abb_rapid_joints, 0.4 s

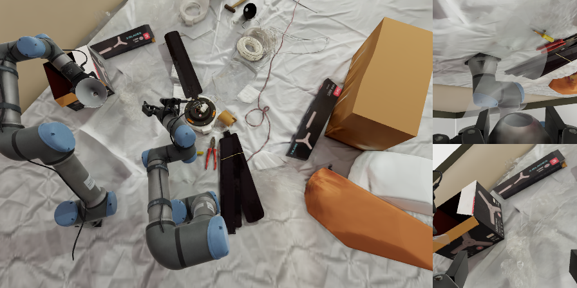R joints -76 -73 -134 1 112 25, 484 -162 373, 71 56 -42, 31 -79 -53, 88. L joints -76 -122 -53 -148 63 -14, 536 122 343, -58 -62 -54, 69 -72 9, 51. Camera -15 -449 1318, 30 0 -95, -1 -100 0
T_ROB_R: MoveAbsJ [-76.0,-73.1,-134.1,0.8,111.9,24.7], vmax, fine, tool0;
T_ROB_R: g_MoveTo 87.5;
T_ROB_L: MoveAbsJ [-75.5,-122.4,-52.6,-148.0,63.2,-13.7], vmax, fine, tool0;
T_ROB_L: g_MoveTo 50.9;

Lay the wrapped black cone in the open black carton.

T_ROB_R: MoveAbsJ [-77.0,-74.4,-133.1,-1.0,111.7,27.2], vmax, fine, tool0;
T_ROB_R: g_MoveTo 87.6;
T_ROB_L: MoveAbsJ [-74.9,-123.2,-49.8,-146.1,65.4,-14.1], vmax, fine, tool0;
T_ROB_L: g_MoveTo 31.9;
